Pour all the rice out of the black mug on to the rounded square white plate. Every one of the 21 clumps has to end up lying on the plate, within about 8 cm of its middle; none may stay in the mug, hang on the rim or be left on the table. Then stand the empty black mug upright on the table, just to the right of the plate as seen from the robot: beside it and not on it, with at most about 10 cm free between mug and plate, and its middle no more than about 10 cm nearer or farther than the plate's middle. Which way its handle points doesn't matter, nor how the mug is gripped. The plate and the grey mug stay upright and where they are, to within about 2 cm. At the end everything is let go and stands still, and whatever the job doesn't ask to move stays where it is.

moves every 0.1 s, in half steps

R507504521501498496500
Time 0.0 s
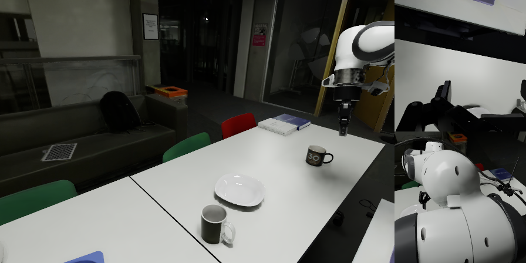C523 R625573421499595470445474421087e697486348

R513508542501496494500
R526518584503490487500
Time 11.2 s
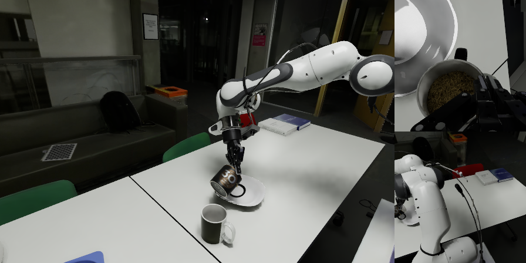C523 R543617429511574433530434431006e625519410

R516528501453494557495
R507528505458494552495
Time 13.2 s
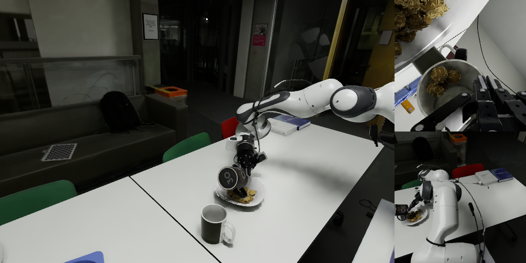C523 R553622435487521403575438477006e636547433

R505470522478504531495
R507468523476504532495
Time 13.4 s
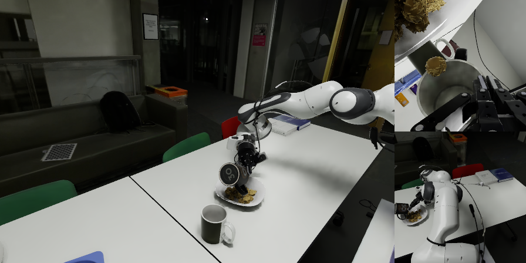C523 R554620436487516402578440480006e637550434

R507472523476504532495
R507474521478504529495
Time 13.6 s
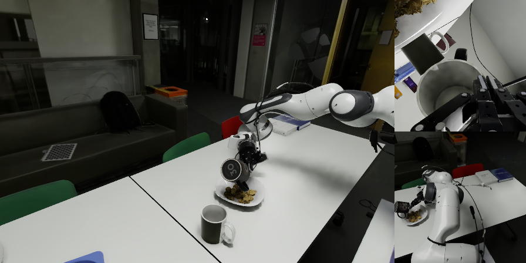C523 R555618437486510401581443483006e638552435

R499484516485506524495
R494492511490506519495
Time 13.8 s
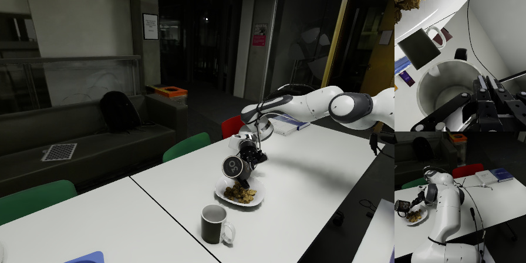C523 R556617439485507401582445484006e639554436

R491496506493504514494
R492496502495504513494
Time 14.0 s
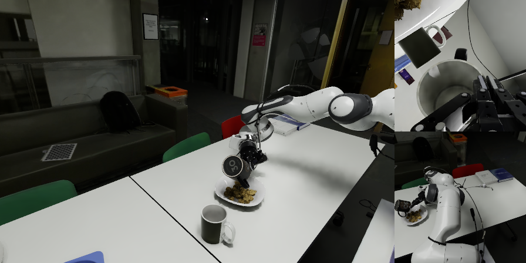C523 R556617439485506401583446484006e639555436

R492496502494504511495
R492496502494504511495
